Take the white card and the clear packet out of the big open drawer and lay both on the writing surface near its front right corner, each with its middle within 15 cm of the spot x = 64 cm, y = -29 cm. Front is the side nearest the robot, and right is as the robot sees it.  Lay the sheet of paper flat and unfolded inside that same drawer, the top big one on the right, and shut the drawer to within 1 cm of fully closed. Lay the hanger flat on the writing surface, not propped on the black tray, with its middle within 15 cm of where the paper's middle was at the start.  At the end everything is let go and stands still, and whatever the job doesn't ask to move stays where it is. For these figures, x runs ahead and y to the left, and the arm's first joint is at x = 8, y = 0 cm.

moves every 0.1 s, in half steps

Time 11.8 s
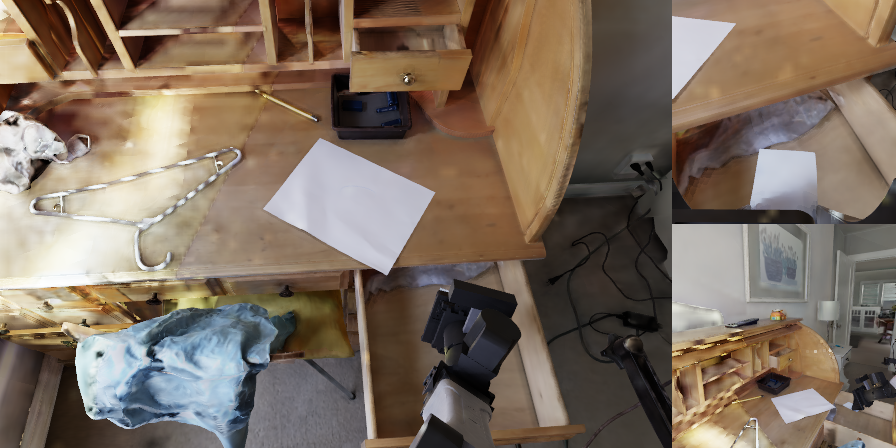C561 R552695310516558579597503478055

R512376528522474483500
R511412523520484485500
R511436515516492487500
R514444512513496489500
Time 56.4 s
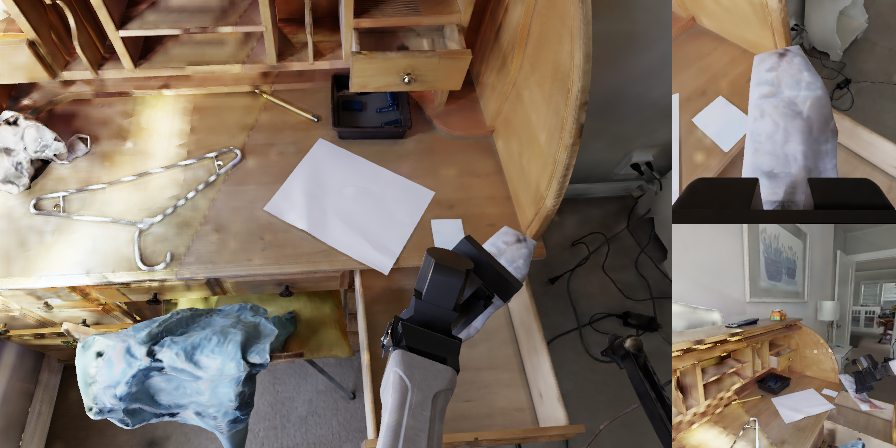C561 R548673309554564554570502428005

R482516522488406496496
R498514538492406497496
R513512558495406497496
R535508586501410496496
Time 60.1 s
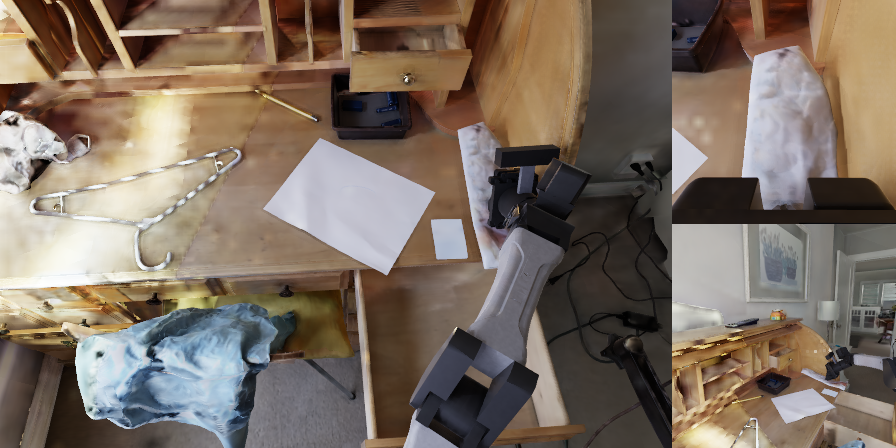C561 R574682361494559580600498508005

R497532500494510501496
R496528502496508502496
R493528503494506501496
R493528500493506503495
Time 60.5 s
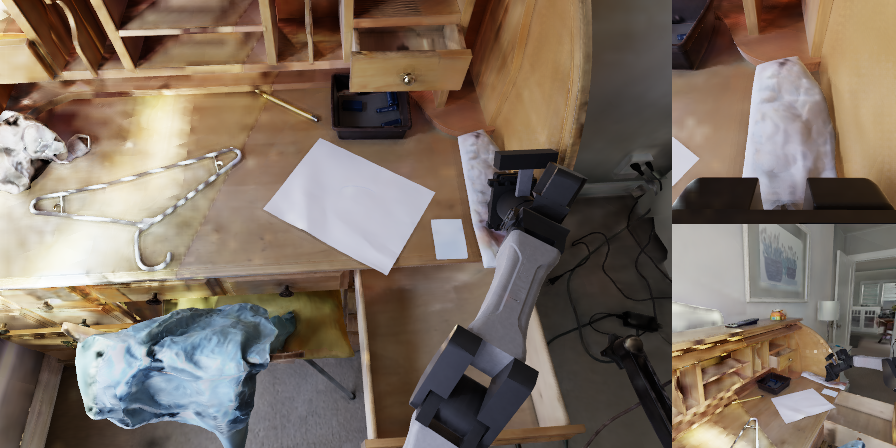C561 R575684361497559580600498506005

R493526500493504503496
R493526500495504504496
R493524500495504504496
R493526500495504504496
R493526500495504504496
R491526499495504504496
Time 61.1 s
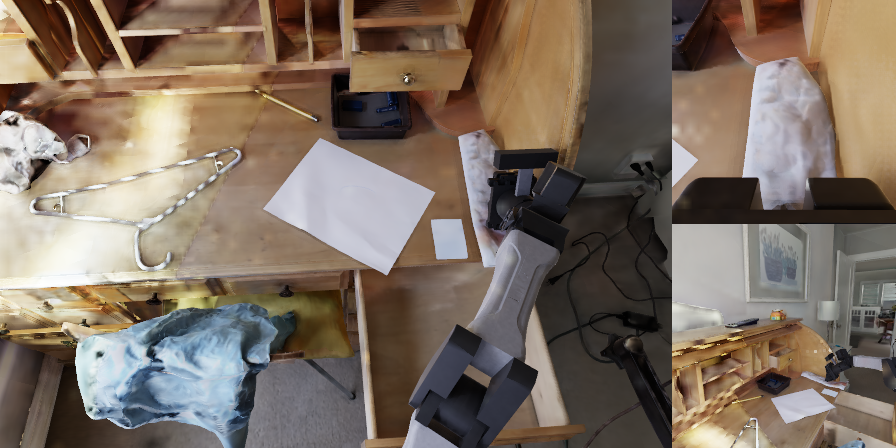C561 R575684362497559581600497505004

R491526499493502503496
R492526497493502503496
R495520497
R497514498
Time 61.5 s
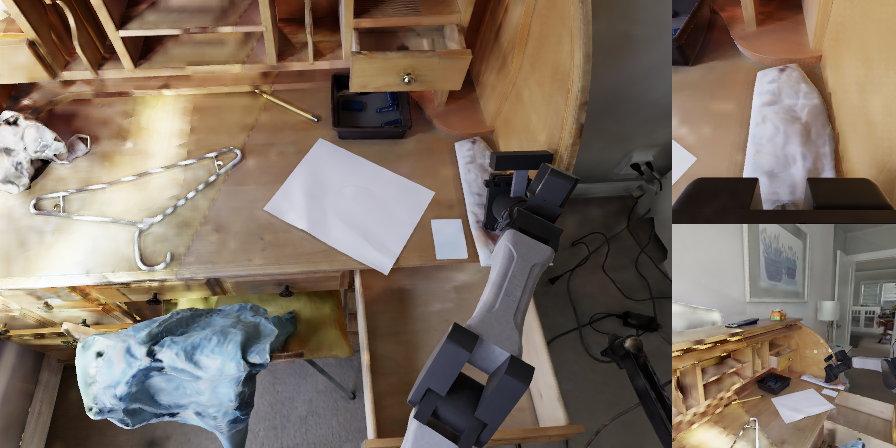C561 R574686362498561579600498504005

R500506497
hold
hold
R501502498500500500540
R501502498500500500540
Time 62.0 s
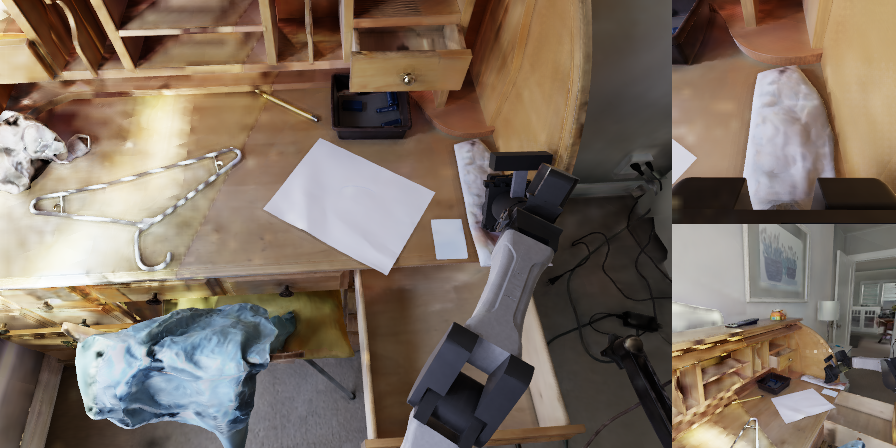C561 R574687362498561579600498504022

R501502498500500500536
R501502498500500500514
hold
hold
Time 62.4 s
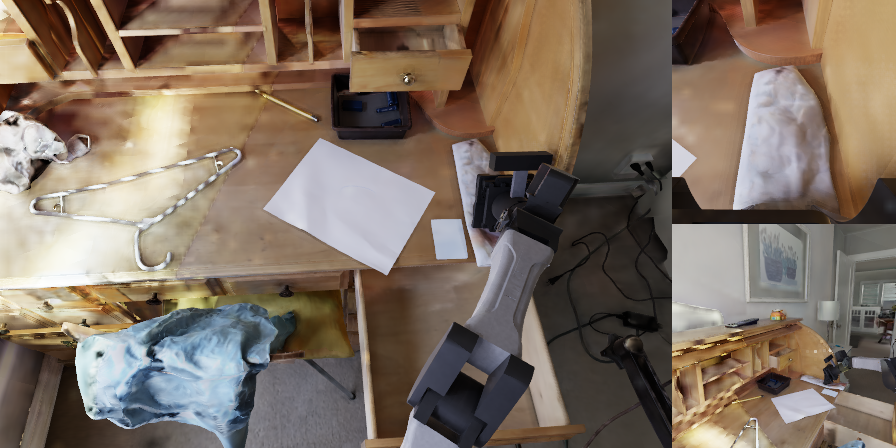C561 R574687362498561579600499504048

hold
R502486501
R502470501504500498500
R504438505511500495500
R506408509515500493500
R501382508517502493500
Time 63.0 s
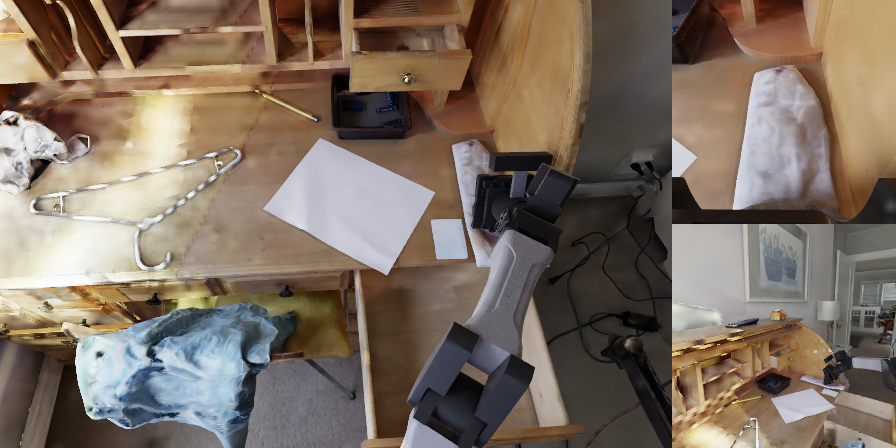C561 R573687361498561579600499504048

R497354510522502493500
R470350511517512507500
R441354510511522523500
R400382510502536543500
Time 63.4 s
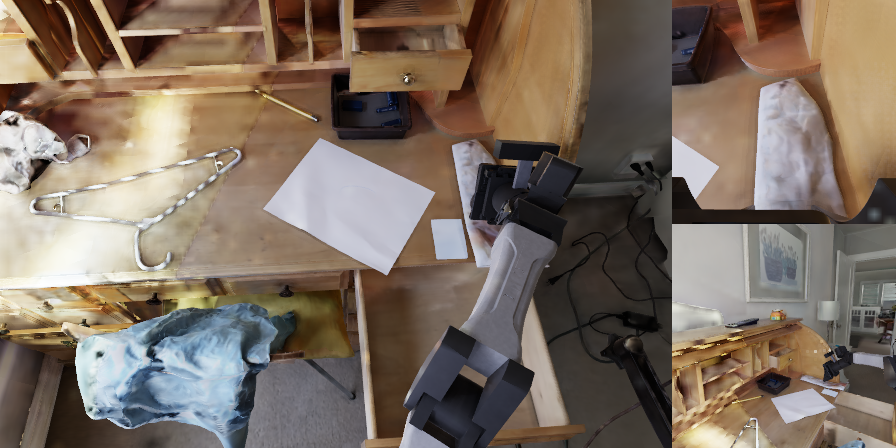C561 R569678361498562579600507497048

R371406509493546559500
R358424503486558568500
R364428499483566569500
R376424495483574566500
